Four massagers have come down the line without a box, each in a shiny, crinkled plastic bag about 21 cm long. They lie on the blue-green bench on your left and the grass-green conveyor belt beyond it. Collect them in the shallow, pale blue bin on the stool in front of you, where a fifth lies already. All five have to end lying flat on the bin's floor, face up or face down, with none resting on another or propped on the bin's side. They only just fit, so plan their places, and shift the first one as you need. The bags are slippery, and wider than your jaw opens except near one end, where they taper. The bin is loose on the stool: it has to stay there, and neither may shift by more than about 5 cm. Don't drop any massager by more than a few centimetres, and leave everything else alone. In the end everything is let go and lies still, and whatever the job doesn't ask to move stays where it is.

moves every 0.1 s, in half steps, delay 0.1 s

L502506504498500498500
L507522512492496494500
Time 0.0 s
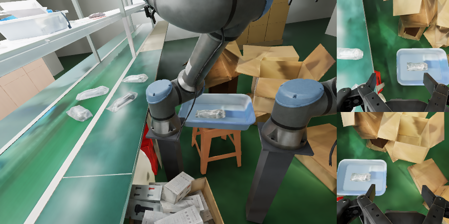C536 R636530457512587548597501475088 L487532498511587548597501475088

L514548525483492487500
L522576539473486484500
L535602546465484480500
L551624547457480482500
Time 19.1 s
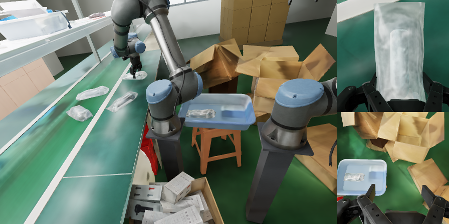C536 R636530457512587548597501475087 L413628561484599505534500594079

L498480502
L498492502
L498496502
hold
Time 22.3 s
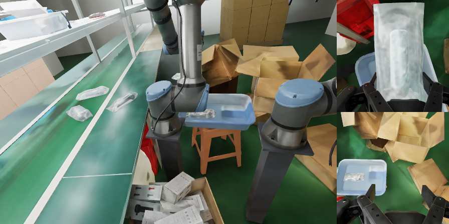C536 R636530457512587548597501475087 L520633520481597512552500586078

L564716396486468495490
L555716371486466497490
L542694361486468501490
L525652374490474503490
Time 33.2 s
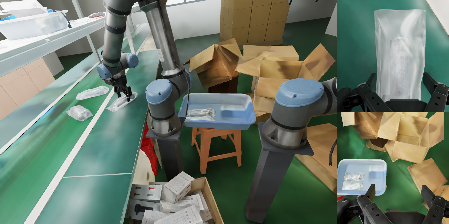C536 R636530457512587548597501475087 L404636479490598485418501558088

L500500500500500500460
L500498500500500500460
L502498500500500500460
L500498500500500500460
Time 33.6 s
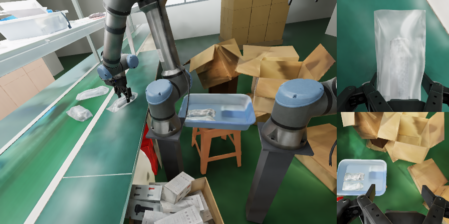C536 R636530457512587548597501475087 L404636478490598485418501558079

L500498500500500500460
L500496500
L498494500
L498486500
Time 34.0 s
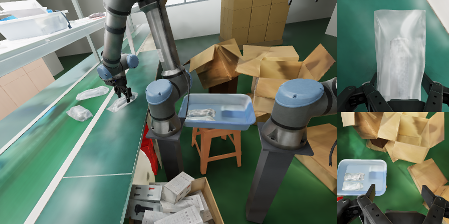C536 R636530457512587548597501475087 L404636478491598485418501558078

L498482502
L498472502
L498468502
L498464502
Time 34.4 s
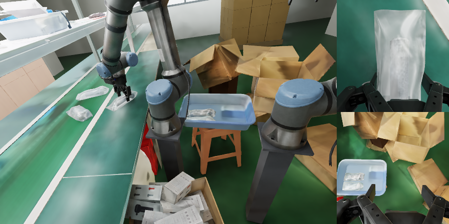C536 R636530457512587548597501475087 L404632478491598485418501558078

L498466502
L498466502
L498470502
L498482502
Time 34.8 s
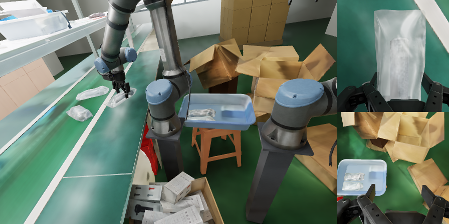C536 R636530457512587548597501475087 L404626478491598485418501558078

L500494500
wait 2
L503498510500504500490
L516498531502510500490
L534498564502518502490
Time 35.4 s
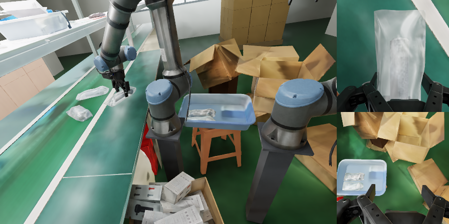C536 R636530457512587548597501475087 L404625479490598486419501559078

L558498597502526502490
L583498625502534502490
L612498642504542500490
L643500652504546500490
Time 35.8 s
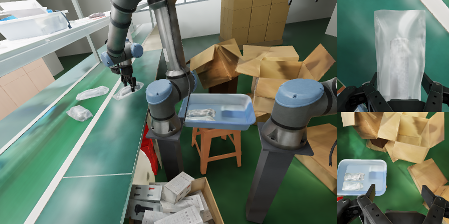C536 R636530457512587548597501475087 L419625500487599490433499574078

L673498654506550500490
L701500648506552500490
L726502633506556500490
L743504614504554500490
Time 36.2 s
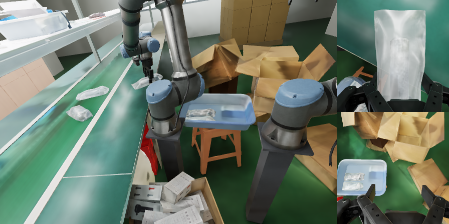C536 R636530457512587548597501475087 L448625524485599497456496590078

L754506589504554498490
L752506561504550498490
L741508536504546498490
L717506517504540498490
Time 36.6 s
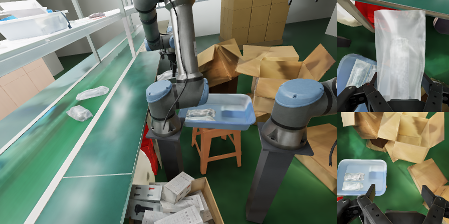C536 R636530457512587548597501475087 L499626540487599505492494599078

L683506503502532498490
L640504496502524498490
L586504495500514498490
L538502496500508500490
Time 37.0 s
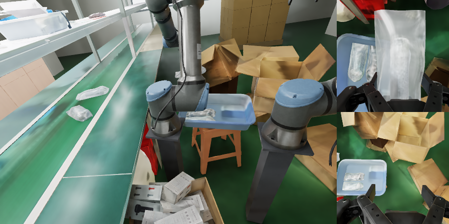C536 R636530457512587548597501475087 L524626540489599508507492599078

L508500500
hold
hold
hold
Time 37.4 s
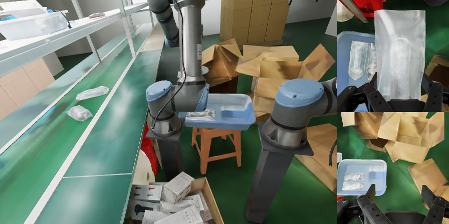C536 R636530457512587548597501475087 L527626540489599509510492599078

L506516504
L519560513502504500490
L535620518502508502490
L549674517502514504490
L556708501500516506490
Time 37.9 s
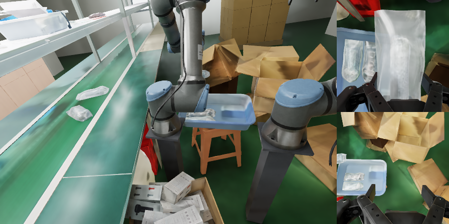C536 R636530457512587548597501475087 L531640542489599510513491599078

L555716487502516506490
L546702471502514506490
L536666464502512506490
L522608471502508504490
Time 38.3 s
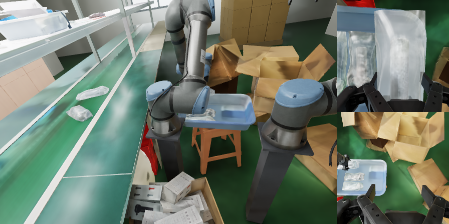C536 R636530457512587548597501475087 L541681538486598513523491597078

L509548485
L502512498
hold
hold
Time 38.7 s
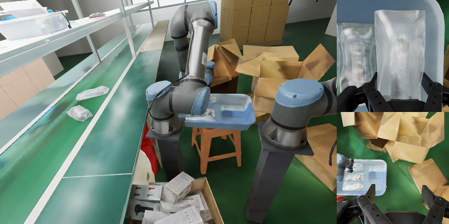C536 R636530457512587548597501475087 L542686537486598514525490596078

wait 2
L498512500
L498524500498498502490
L498526502
L498526502
L500528500
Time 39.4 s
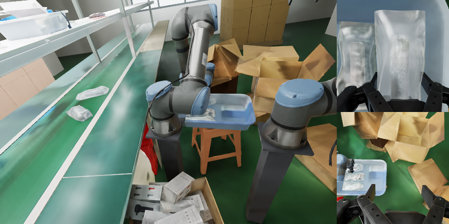C536 R636530457512587548597501475087 L542690536484598513524491597078

L500534500
L500534502
L500532500
L500532502
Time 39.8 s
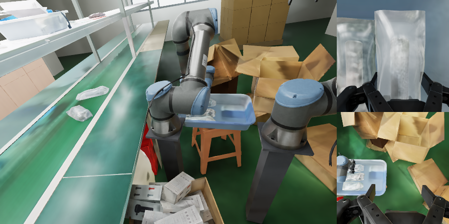C536 R636530457512587548597501475087 L542696536484598513524491597078

L500532500
L500530502
L500524502
L500518502
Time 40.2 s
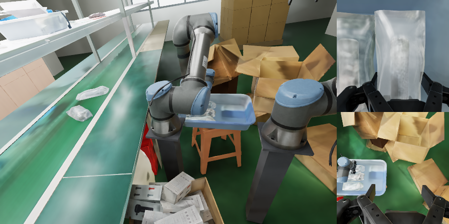C536 R636530457512587548597501475087 L542702536484598513524491597078

L500516502
L500508502500500500514
L500504502500500500510
L500500500500500500510
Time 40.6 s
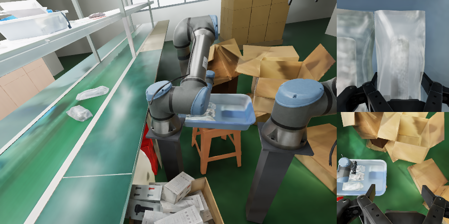C536 R636530457512587548597501475087 L542704536484598513524491597078

L500500502502500500509
L500498502
hold
hold
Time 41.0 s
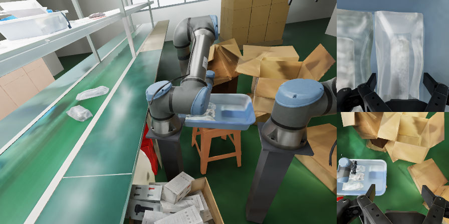C536 R636530457512587548597501475087 L542704537484598513524491597088

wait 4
L500498500
L500496500
L500488500
L502482500
L500474500
L500470500
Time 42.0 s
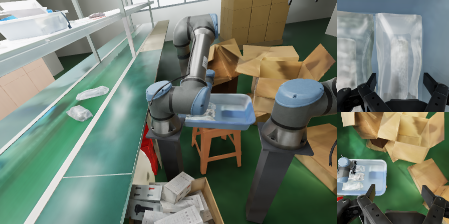C536 R636530457512587548597501475087 L542702536484598514524490597088

L500466500
L500468500
L500468500
L500468500
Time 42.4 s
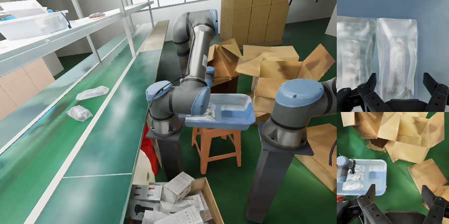C536 R636530457512587548597501475087 L542695537484598514524490597088

L500466498
L500472498
L500486498
L500496500
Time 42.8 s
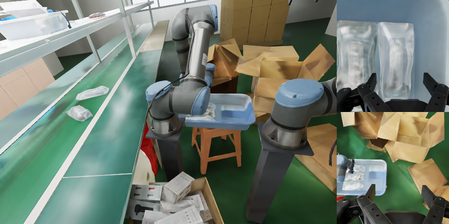C536 R636530457512587548597501475087 L542690536484598514524490597088

hold
hold
L473484518500498502500
L399438558503490512500
L288370607506478526500
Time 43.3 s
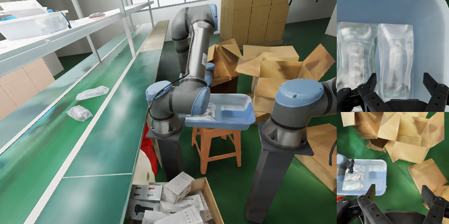C536 R636530457512587548597501475087 L539688538483598513523491597088

L327392584505482522500
L266354580504478528500
L193310556500472536500
L222328546500472532500
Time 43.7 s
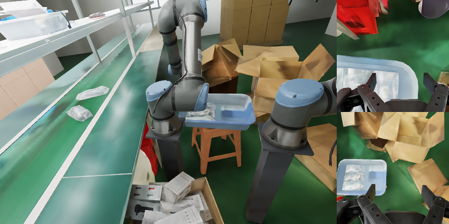C536 R636530457512587548597501475087 L502665553466593513512491599088

L216316501496470532500
L199300456490468535500
L231320458492472531500
L282342431489476525500
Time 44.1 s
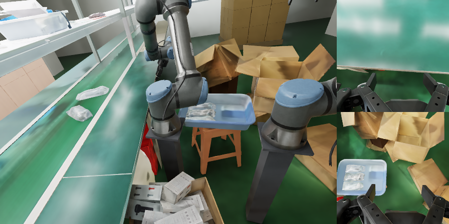C536 R636530457512587548597501475087 L445629553445583500494495600088

L319362418489478521500
L342378429491480519500
L421436459495490510500
L475480487
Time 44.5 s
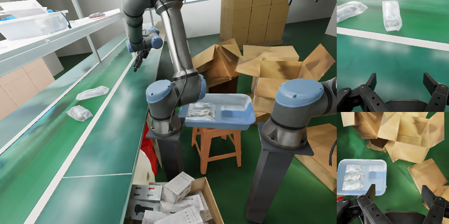C536 R636530457512587548597501475087 L416606541436576489482499598088

L479484487
hold
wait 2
L480506501500498496500
L428520500499496488500
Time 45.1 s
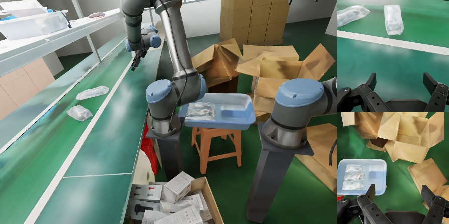C536 R636530457512587548597501475087 L413604539435575487481500598088

L356540496498492474500
L289556484500490466500
L247564465504490462500
L234564439510492463500
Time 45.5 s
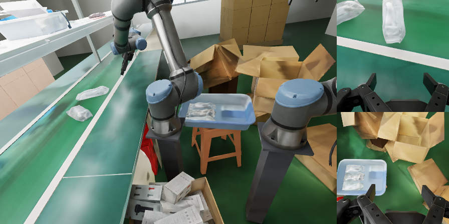C536 R636530457512587548597501475087 L385611538448584484476504597088

L247554423514494467500
L289542420515496475500
L360528440509498485500
L438516470504500494500
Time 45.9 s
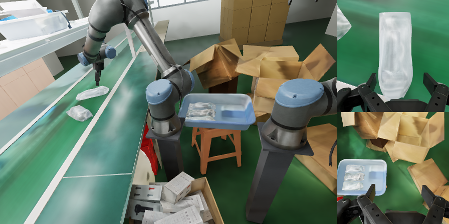C536 R636530457512587548597501475087 L343620525466593490473501596088

L485506491
hold
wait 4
L498514500
L498526498
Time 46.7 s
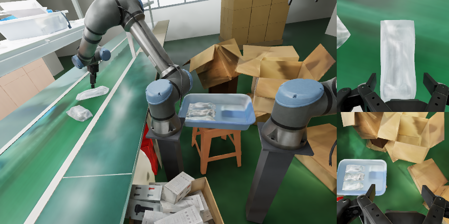C536 R636530457512587548597501475087 L338621522467594491473500596088

L498526498
L496524498
L492526498
L488532497
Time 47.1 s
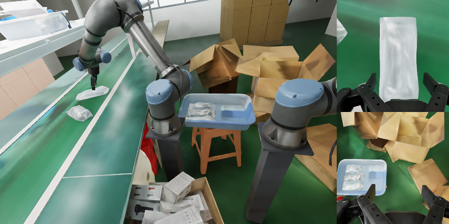C536 R636530457512587548597501475087 L338625522467594490473500596088

L488532497
L488532497
L490530499
L492522498
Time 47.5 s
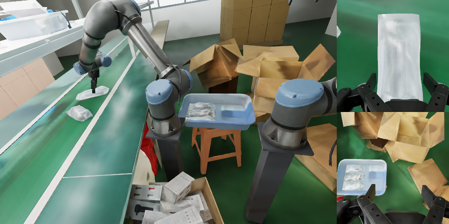C536 R636530457512587548597501475087 L336631521467594490473500596088

L492518500
L492518498
L492518498
L494514498
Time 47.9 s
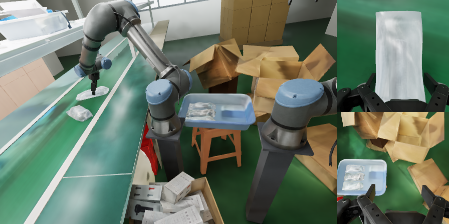C536 R636530457512587548597501475087 L334635521467594491473500596088

L496506498502500500460
L498500500502500500460
L500498500500500500460
L500498500500500500460
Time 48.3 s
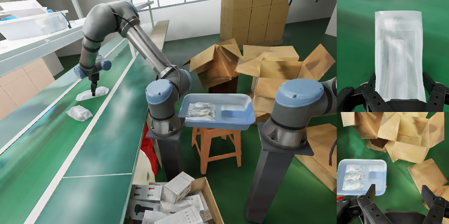C536 R636530457512587548597501475087 L334636521467594491473499596083

L500496500500500500460
L500496500500502500460
L500494500
L500492500
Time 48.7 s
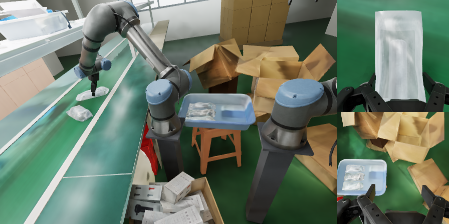C536 R636530457512587548597501475087 L334636521467594491474500597083

L500484500
L498478502
L498470502
L496466502
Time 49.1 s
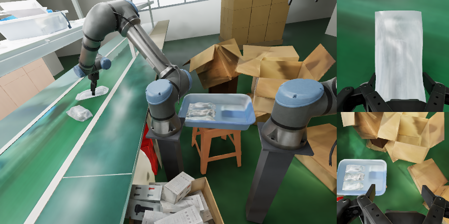C536 R636530457512587548597501475087 L334634521468594491474500597083

L496460502
L496460502
L498460502
L496466502
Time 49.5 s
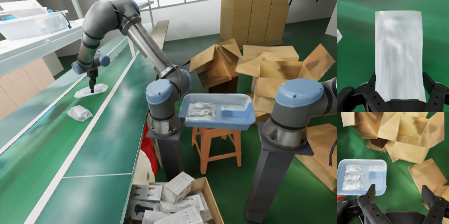C536 R636530457512587548597501475087 L334628521468594491474500597083

L496476502
L496488502
L498492502
L498494502
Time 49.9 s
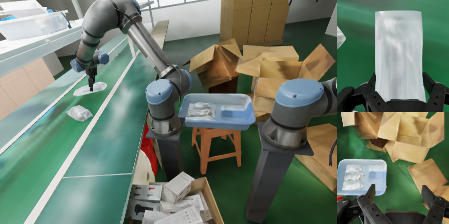C536 R636530457512587548597501475087 L334626521468594491474500597083

L498494502
L498494502
L498494502
L498496502
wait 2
